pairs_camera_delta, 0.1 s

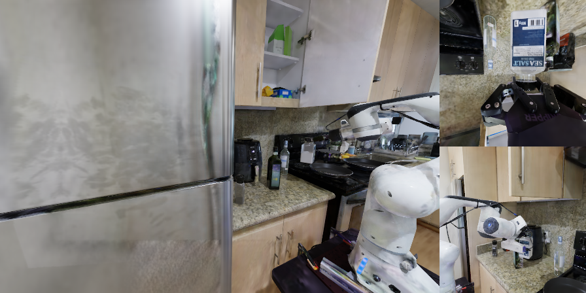R 610 -41 920, -61 20 76, -76 11 -64, 55. Camera 499, -1 -98 -20

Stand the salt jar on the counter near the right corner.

position x=-3 y=+25 z=+8 rotation rx=+2.5 ry=-4.0 rz=-0.3 grip=-39
